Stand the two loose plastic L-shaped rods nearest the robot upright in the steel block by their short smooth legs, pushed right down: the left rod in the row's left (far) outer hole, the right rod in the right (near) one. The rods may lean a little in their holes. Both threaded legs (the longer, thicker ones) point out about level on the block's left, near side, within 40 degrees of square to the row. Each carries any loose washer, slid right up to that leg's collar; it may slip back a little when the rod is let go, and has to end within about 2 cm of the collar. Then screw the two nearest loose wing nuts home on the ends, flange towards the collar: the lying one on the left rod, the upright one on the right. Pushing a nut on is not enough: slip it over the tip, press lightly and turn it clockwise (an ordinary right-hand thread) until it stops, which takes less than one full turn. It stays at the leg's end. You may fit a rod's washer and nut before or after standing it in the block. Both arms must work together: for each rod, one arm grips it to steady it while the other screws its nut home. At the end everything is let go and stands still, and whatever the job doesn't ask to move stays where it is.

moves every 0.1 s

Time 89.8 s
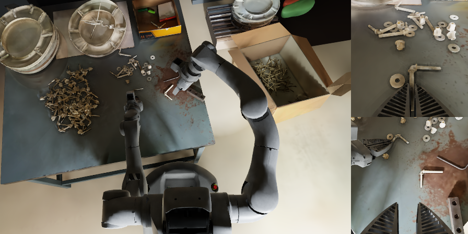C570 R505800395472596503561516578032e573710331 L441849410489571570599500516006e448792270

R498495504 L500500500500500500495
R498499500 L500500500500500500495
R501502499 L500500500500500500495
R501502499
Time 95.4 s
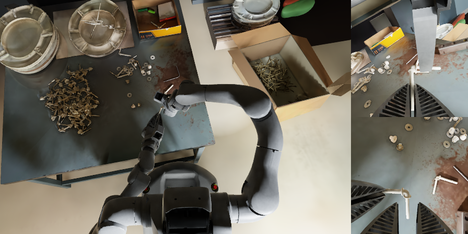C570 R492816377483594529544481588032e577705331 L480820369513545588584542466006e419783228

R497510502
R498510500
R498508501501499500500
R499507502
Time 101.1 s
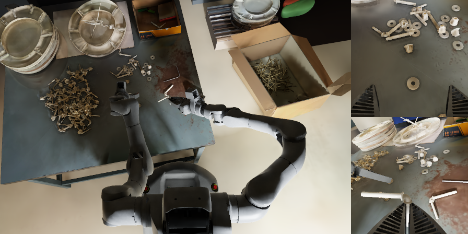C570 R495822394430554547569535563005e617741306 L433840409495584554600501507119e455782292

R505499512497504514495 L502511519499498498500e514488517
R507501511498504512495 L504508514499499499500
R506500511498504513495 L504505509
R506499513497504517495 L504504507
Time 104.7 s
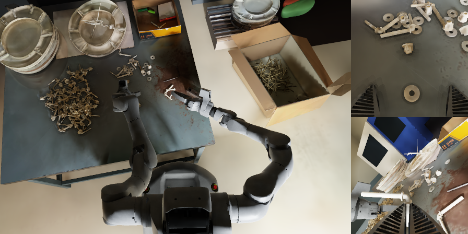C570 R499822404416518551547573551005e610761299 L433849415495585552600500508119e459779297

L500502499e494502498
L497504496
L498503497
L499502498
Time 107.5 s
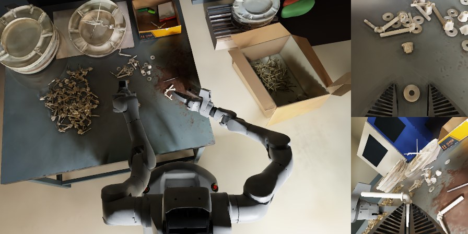C570 R499822404416518551547573551005e610761299 L434849415496585553600500508051e458780296

L500500500500500500493
L500500500500500500493
L500500500500500500493
L500500500500500500493
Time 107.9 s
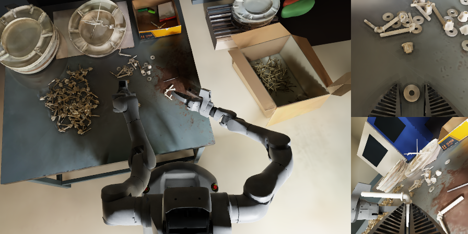C570 R499822404416518551547573551005e610761299 L434849415496585553600500508039e458780296

L500500500500500500493
L500500500500500500493
L500500500500500500493
L500500500500500500493
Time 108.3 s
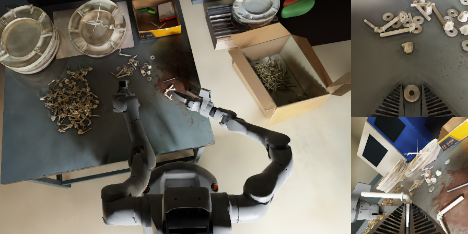C570 R499822404416518551547573551005e610761299 L434849415496585553600500508027e458780296

L500500500500500500493
L500500500500500500493
L500500500500500500493
L500500500500500500493
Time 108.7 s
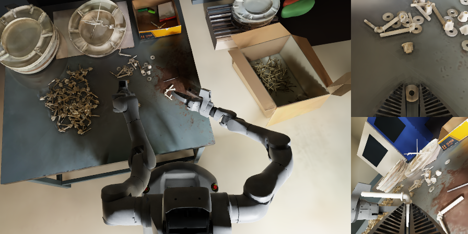C570 R499822404416518551547573551005e610761299 L434849415496585553600500508021e458780296

L500500500500500500495
L500500500500500500495
L500500500500500500507
hold
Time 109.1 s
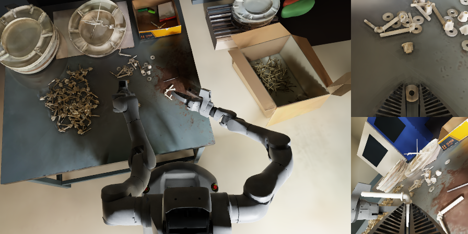C570 R499822404416518551547573551005e610761299 L434849415496585553600500508021e458780296

hold
hold
L500496500
L500492499
L501481497501501499500
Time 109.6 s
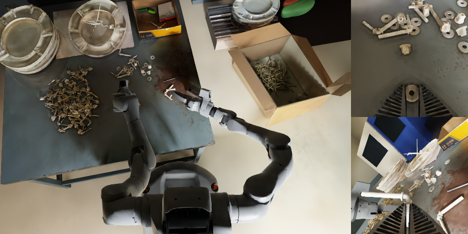C570 R499822404416518551547573551005e610761299 L435847415497585553600499507021e457780296

L501472494
L507466490504502497500
L515463487507504495500
L523465484510506492500
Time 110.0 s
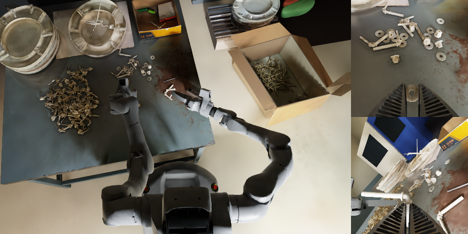C570 R499822404416518551547573551005e610761299 L440834413503581558600494503021e455782293

L529466484511508490500
L534467484512509490500
L536467485513509490500e504515468
L538467485513510489500
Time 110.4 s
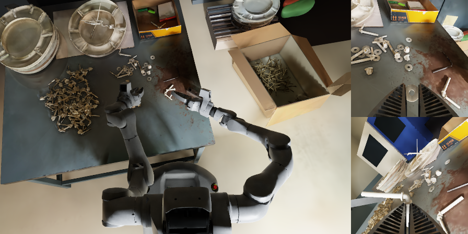C570 R499822404416518551547573551005e610761299 L457817407525566571597479486021e455789280

L536467484512510489500
L536466485513509489500
L538465486513509489500e504509470
L539466486513509489500e500508472
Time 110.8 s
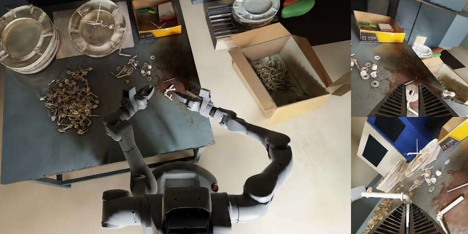C570 R499822404416518551547573551005e610761299 L474802402545546577589468467021e459792269

L533470485512509490500
L526480490509507492500
L522488495506505494500
L518492498505503496500e497502488
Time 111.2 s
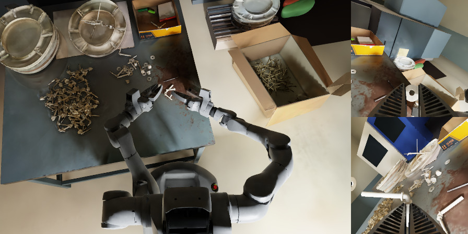C570 R499822404416518551547573551005e610761299 L483794399555532577582464456021e461793263

L511497498503502497500e489503489
L505506499
L505506502
L508505503501501500500
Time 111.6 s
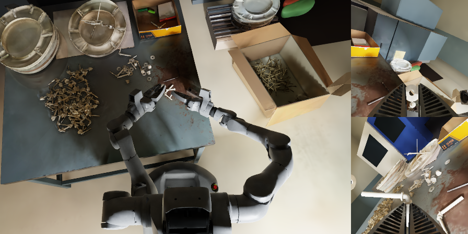C570 R499822404416518551547573551005e610761299 L488794399557528577580463453021e459794260

L507504503e487502494
L505505502e483502493
L499508500
L501507501
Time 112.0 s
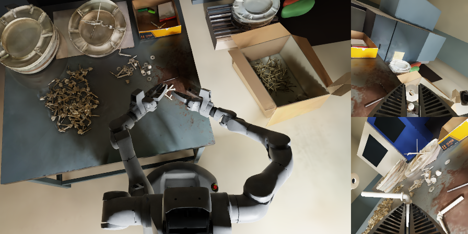C570 R499822404416518551547573551005e610761299 L489795400558527577580464453021e456794259

L503506502
L504505502e492501496
L503502501e491501496
L498504500
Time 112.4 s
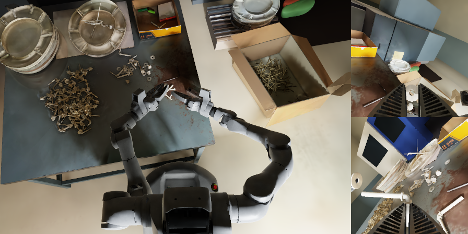C570 R499822404416518551547573551005e610761299 L491796401558527577580464453021e454794259

L499503500
L499502500
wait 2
L500503498
L499505497
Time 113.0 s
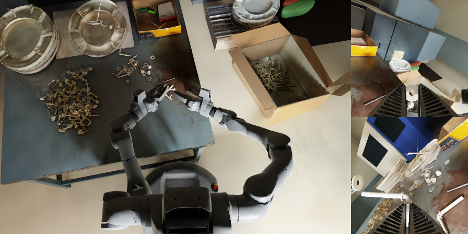C570 R499822404416518551547573551005e610761299 L491797400558528577580463453021e454794258

L499507494
L499509493
L499508493e490501487
L498506495e488501489
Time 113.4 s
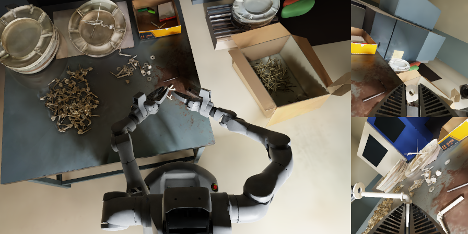C570 R499822404416518551547573551005e610761299 L491800398558527577580463453021e453795254

L498506497
L501503500
L503502501
L502502501
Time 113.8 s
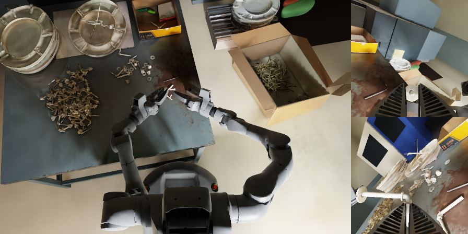C570 R499822404416518551547573550005e610761299 L491801398558528577580464453021e451795253

Le492500498
L501501500e491500497
L499503499
L501501499
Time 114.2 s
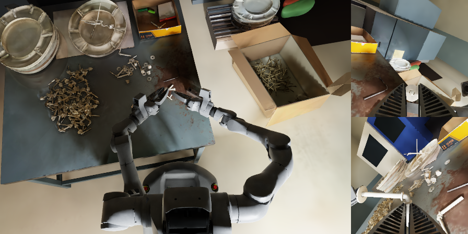C570 R499822404416518551547573550005e610761299 L491801398558528577580463453021e449795253

hold
L501500500
L500500501
L499501501e492499500
Le491499499
L499502500
